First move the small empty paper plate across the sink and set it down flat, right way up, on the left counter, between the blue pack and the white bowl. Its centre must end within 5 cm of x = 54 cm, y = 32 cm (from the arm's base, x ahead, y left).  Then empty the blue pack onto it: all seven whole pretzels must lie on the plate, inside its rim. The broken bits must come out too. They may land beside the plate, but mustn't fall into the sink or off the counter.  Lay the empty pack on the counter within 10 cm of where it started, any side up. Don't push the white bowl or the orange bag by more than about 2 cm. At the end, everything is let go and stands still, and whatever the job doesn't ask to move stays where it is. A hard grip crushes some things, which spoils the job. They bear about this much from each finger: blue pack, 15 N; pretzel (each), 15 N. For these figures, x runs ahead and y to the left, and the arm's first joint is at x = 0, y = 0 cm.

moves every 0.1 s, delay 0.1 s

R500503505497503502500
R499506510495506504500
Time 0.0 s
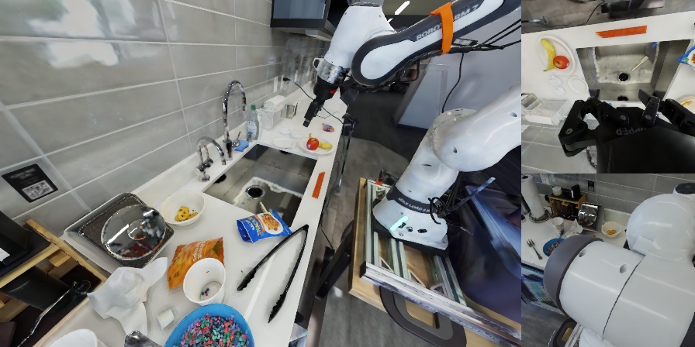C537 R553560422488596527448517417089e653462338

R498511519490511508500
R496515526486515511500
R495519535482519513500
R492522542479521515500
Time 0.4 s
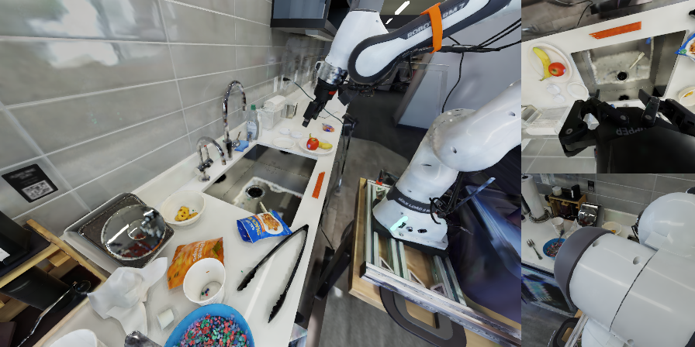C537 R554564425484597519437505422089e651461342

R490524546477522516500
R488526549477523517500
R489528551479524517500
R490529552480525516500
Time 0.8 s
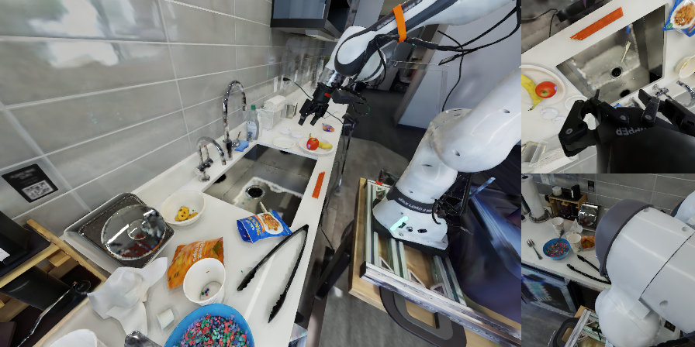C537 R554570436469595501422475443089e644458354

R492532552484527515500
R494534553486528515500
R497536552490530514500
R500537551493530512500
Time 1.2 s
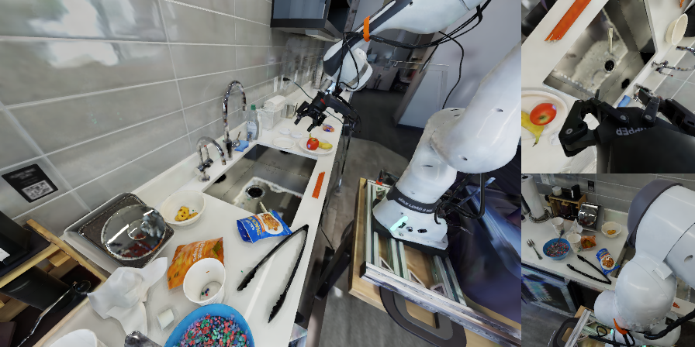C537 R553580449451587494417451475089e632458366

R503539549497531510460
R505539547499532509460
R508540544501532507460
R510541543502533506460
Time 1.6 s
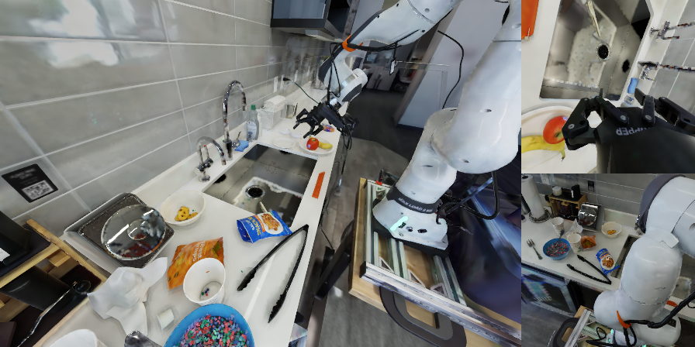C537 R554590460439579507421439507069e618461374

R513541543504533505460
R513542542504533504469
R513541540504532503479
R513540538504531503490
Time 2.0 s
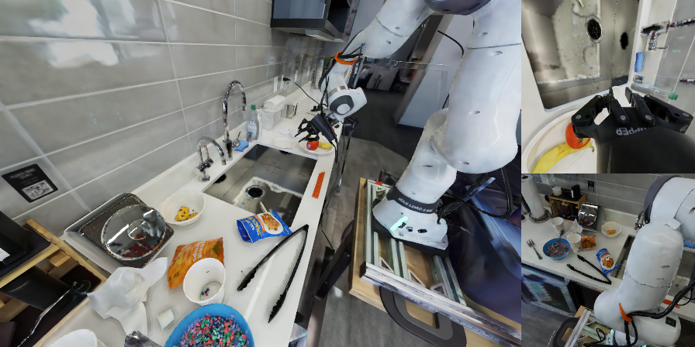C537 R558602471439574530434432532029e605466380

R512536535503527502500
R512532533503525502500
R509526529503520502500
R507522525503517502500
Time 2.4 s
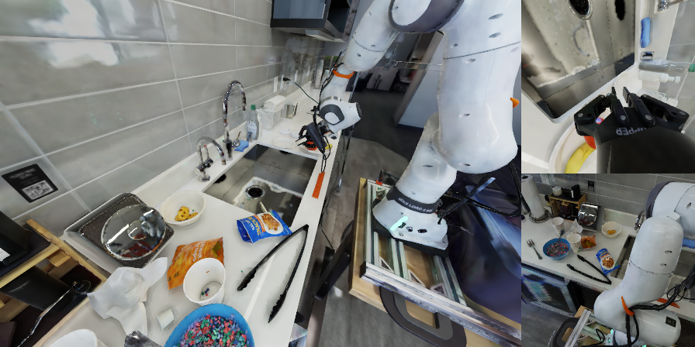C537 R562612479448571548449429548023e595473385

R504517520502513501500
R501513516502510501500
R499507512502506501500
R497503508502503500500
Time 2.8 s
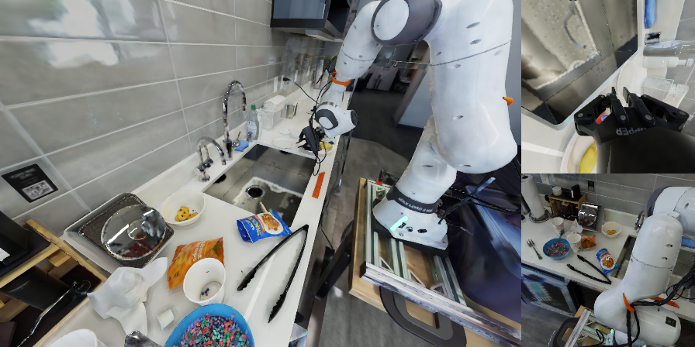C537 R564618483454569556457428555023e589478388

R497501506
R496499504
R497499503
R497499503
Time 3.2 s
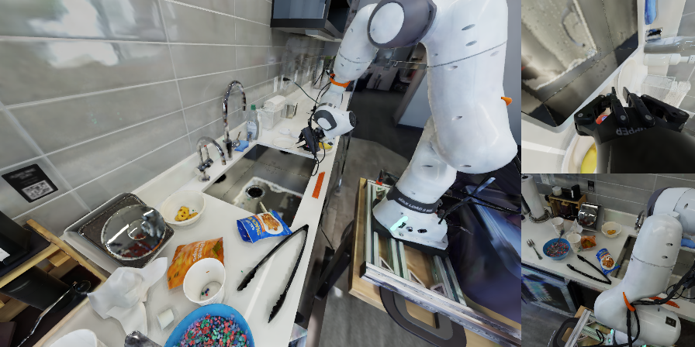C537 R564618485455569557458428555023e588479388

R497499502
R498500501
hold
hold
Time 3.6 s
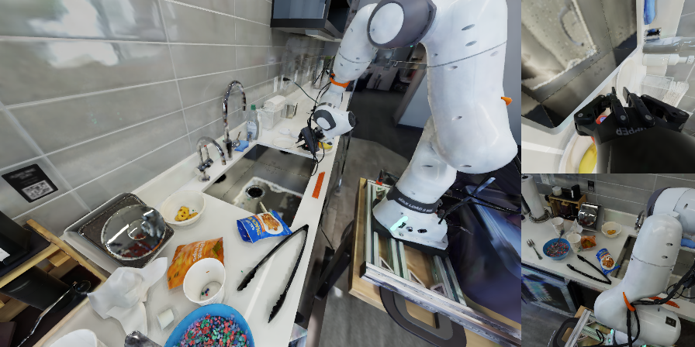C537 R563618485455568558458427554023e588479388

hold
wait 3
R495506507
R490513513
R486518518
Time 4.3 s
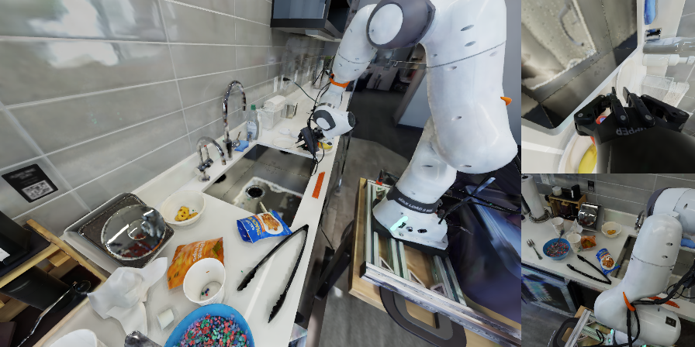C537 R563618486455568558458427554023e587480389

R486522521
R488521521
R490518520
R493513518498502502500
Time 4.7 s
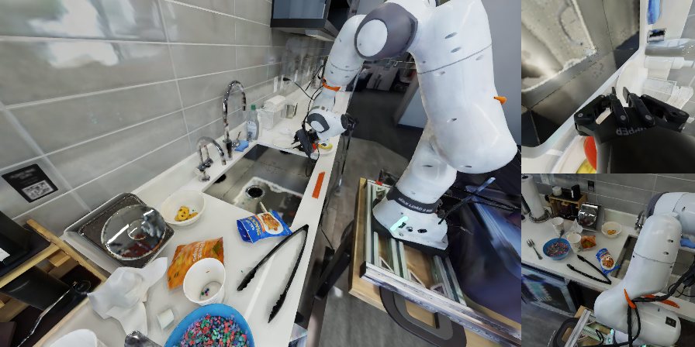C537 R558623490455568558456427552023e582485391

R494510517498502502500
R496507513499502502500e491513504
R498505510e492510502
R500505507498502501476
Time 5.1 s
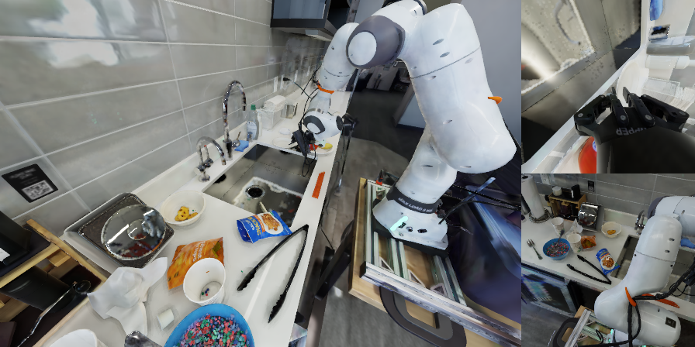C537 R555625494455568558457426553023e580489393

R501505504498502501476
R502505503498501500480
R502503502499501500490
R503502502499501500493
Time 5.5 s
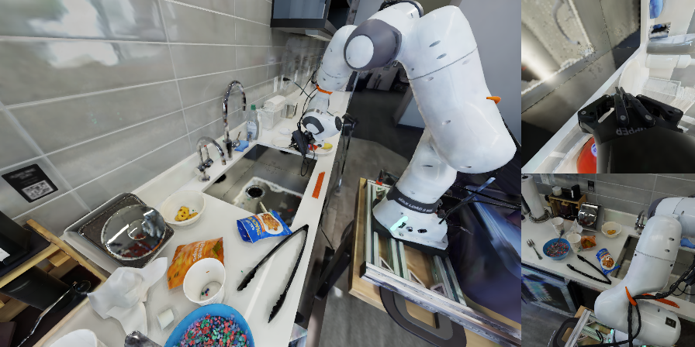C537 R555626495455568558458426553007e579490393

R503502501499501500493
R503502501499501500493
R503502501
R502502501
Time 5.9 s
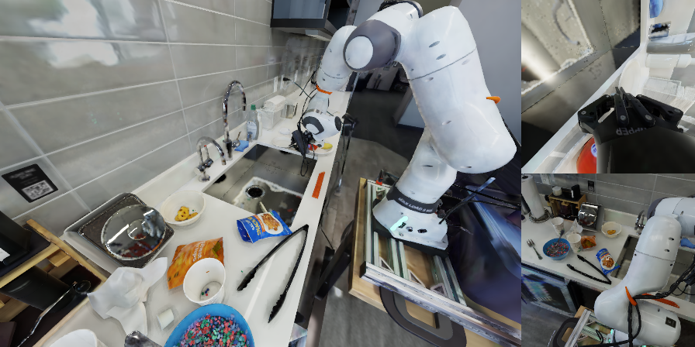C537 R555626495455568558458426553007e579490393

R502502500
R502501500
R501501499
R501501499
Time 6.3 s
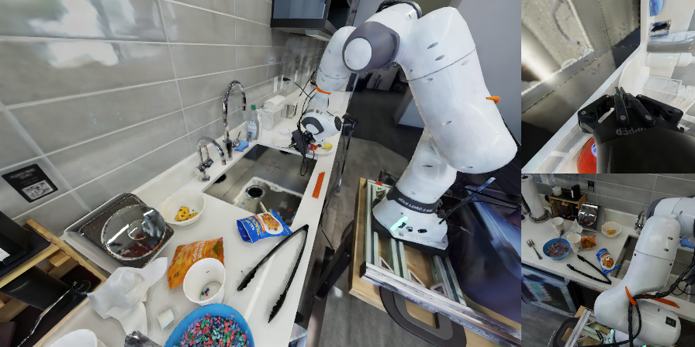C537 R555626495455568558459426554007e578491393

R501501499
R501501499
R501501499
R501501499
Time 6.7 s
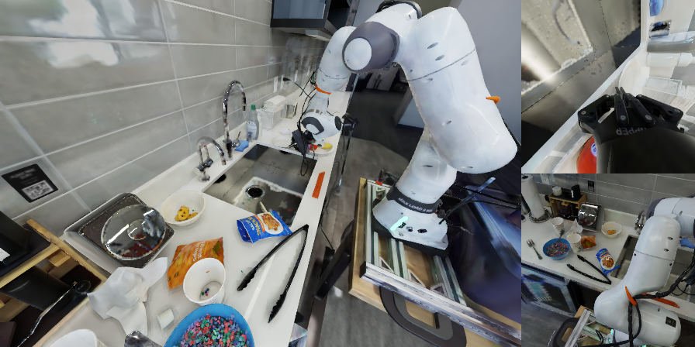C537 R555626496455568558459427554007e578491393

R501501499
R501501499
R495489497500497501493
R489476495502495502493
R480464486503490503493
R472453478504486505493
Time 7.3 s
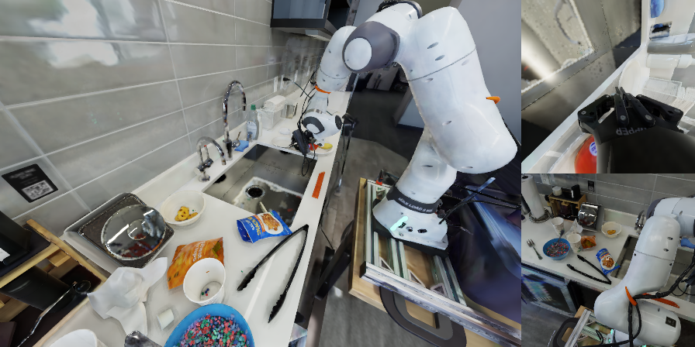C537 R555626496455568557457427553007e578491393

R466451462503479506493
R464454448503473506493
R463459435503468506493
R462463426503465506493
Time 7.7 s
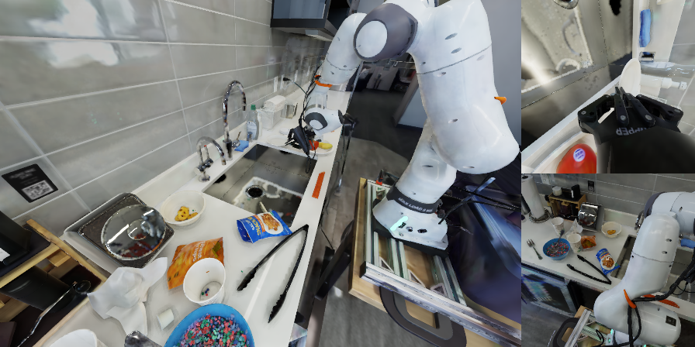C537 R546618487442567546447426542007e582484389

R460466420502463507493
R459467418502462507493
R458468418502461507493
R457469420503462506493
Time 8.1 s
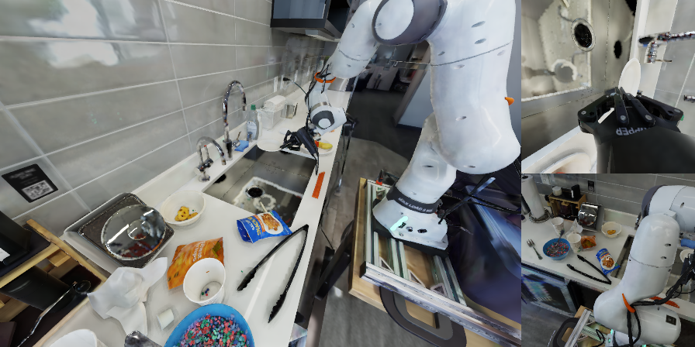C537 R535614465428566520437425521007e588477384

R456472420503462506493
R455475421503462506493
R454480421503462506493
R454483422503462506493
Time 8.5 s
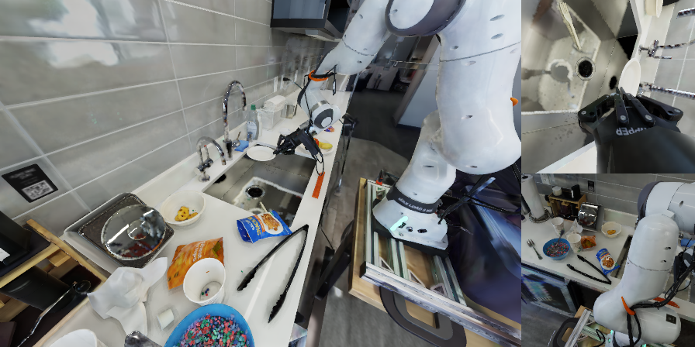C537 R523612442425565490435424496007e590474381

R452487424502462506493
R450490427502462506493
R451494433502464506493
R453499439502466506493e481514499
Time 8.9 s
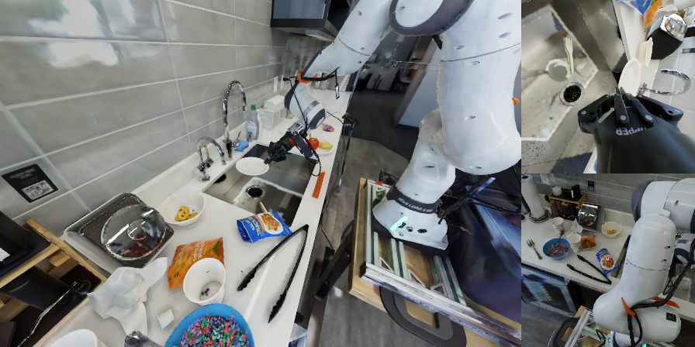C537 R511611417434564461442423473007e587475378

R457501447502470505493e480515500
R460500453502472505493
R465498463501477506493
R469496470501480506493
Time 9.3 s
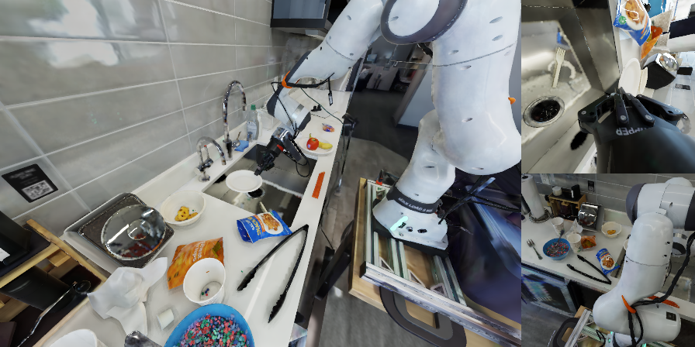C537 R501613399449564443453423456007e581479377

R474494478500485506493
R477493483500488505493
R482490490500492505493
R486489495500495505493
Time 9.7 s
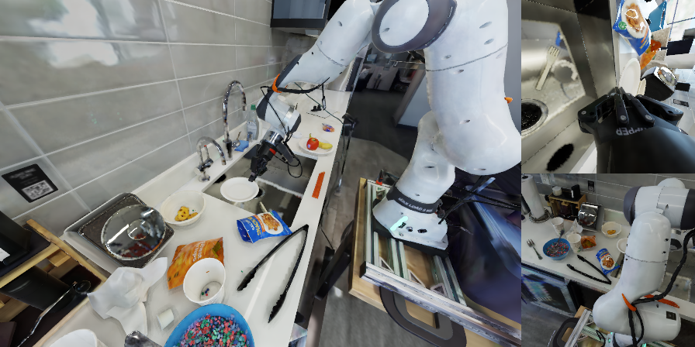C537 R496615392457564436460423450007e577482376

R488487498500497505493
R490487499500498505493
R490486499500498505493
R490486499499498505493
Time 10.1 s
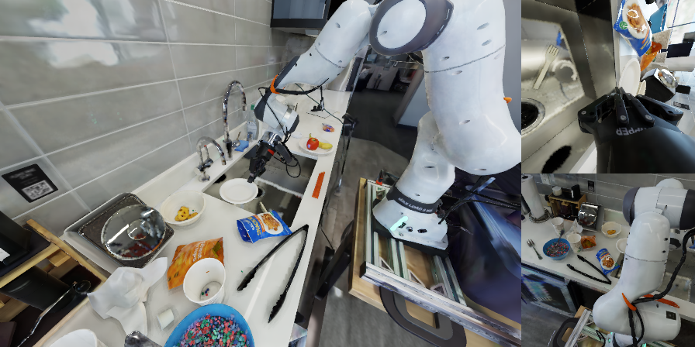C537 R495616391458564435462423449007e576483376

R491487499499498505493
R494490499500499504493
R497494500
R500496500
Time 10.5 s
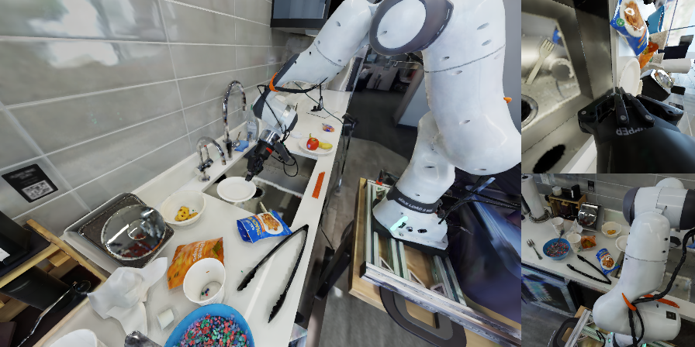C537 R493613391458562434465422448007e576483376

R500496500
R500496500
R501497499
R501498499
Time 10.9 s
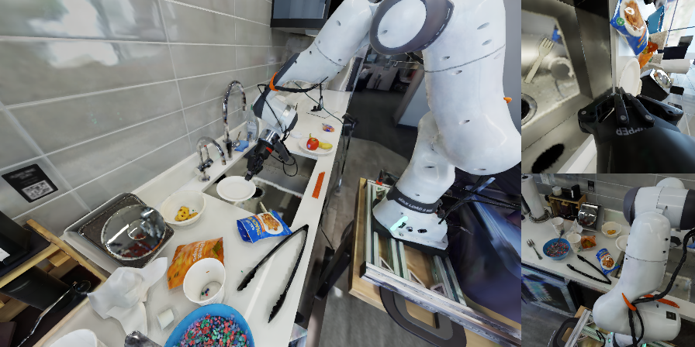C537 R493613391457562434466422448007e576483376

R501499498
R501500498
hold
hold
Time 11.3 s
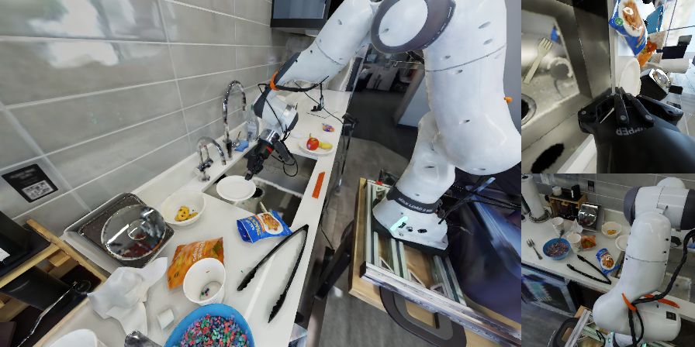C537 R493612391457562434466421449007e576483376

hold
hold
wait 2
R497509493
R494517486502500499493
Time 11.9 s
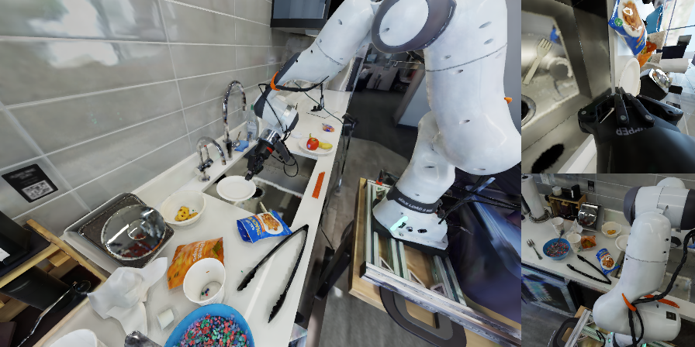C537 R493612390457561434466421449007e576483376

R491527478503500498493
R489535473504500496493
R488538472505499496493
R487539474505499496493
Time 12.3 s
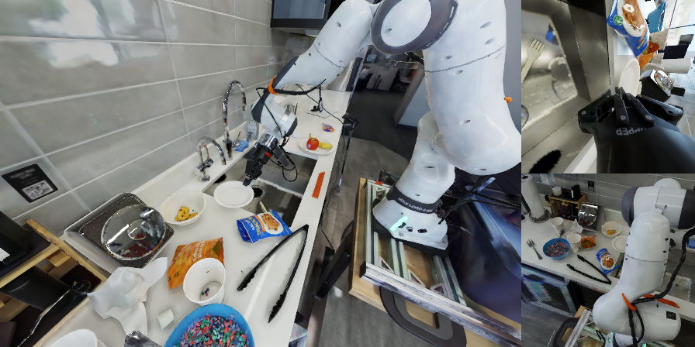C537 R491616384456562435466421449007e575483374

R487532477504499497493
R486526480503500498493
R486520484503500499493
R485516486
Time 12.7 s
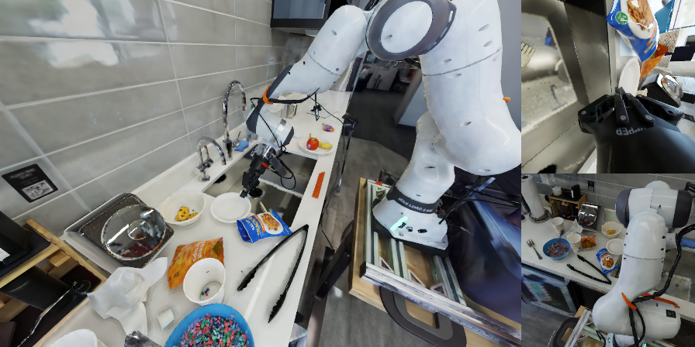C537 R489623375458564435464423447007e572486371

R486514489
R487513490
R489513495
R491513499
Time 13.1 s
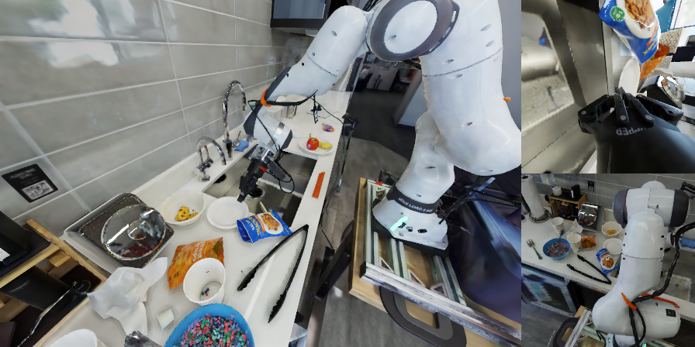C537 R486623370458564435465423447007e571486370

R493513502502500499515
R493512503502500499515
R493512503502500499514
R494511503502500499505
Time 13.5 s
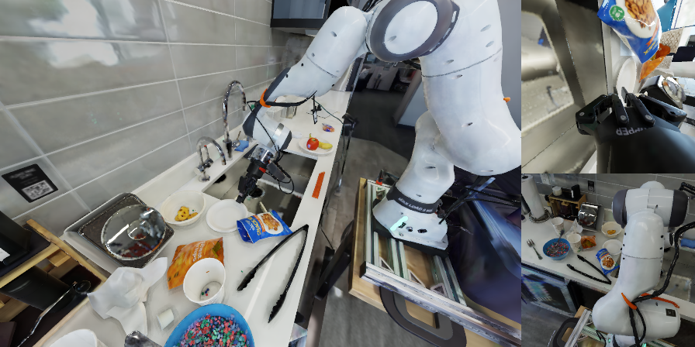C537 R486624370458564436464423447019e570487369

R495509502
R497505501
hold
R500498501
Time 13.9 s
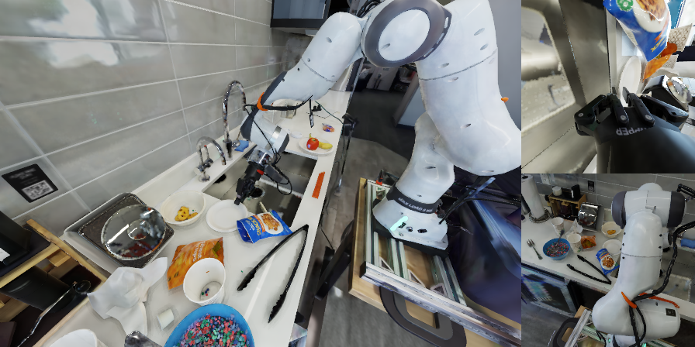C537 R484627370459565437464424445022e568489369

R501497502
R502497501
R502497500
R502497499
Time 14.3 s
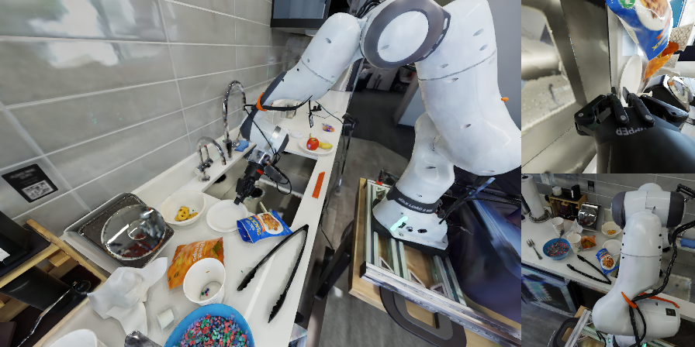C537 R484627371458566437464425445022e568489369

R502497498
R502497498
R502497498
R502497499
R502497499
R502497499
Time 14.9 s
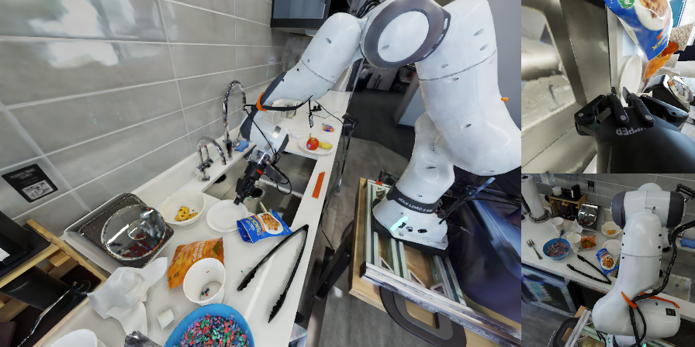C537 R484627370458566437464425445022e568489369

R502497499
R502498499
R502499499
hold
hold
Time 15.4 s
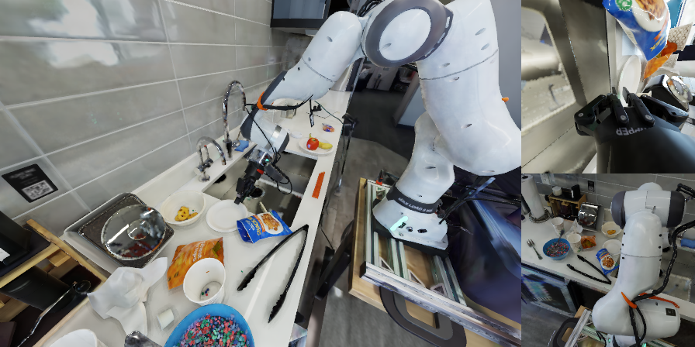C537 R484626370458566437464424445022e569489369

hold
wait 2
R506496510
R513493520501499500500
R517480516505494502500
